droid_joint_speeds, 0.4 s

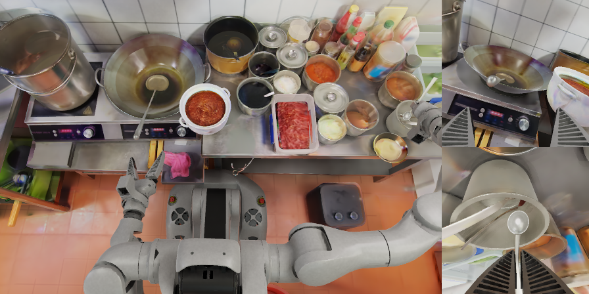R joints 71 -83 -159 -58 -73 31 -5, 578 -780 394, 68 -27 -69, 46 88 10, 7. L joints 141 -17 -9 -168 -16 30 -12, 357 257 363, 94 -1 -35, 11 -95 30, 119. Camera 17 -27 1405, 35 1 -94, 2 -100 0

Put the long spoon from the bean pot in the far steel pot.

[-0.46, 0.07, 0.04, 0.02, 0.22, -0.33, -0.06, 1.00, 0.00, 0.00, 0.00, 0.00, 0.00, 0.00, 0.00, 0.01]
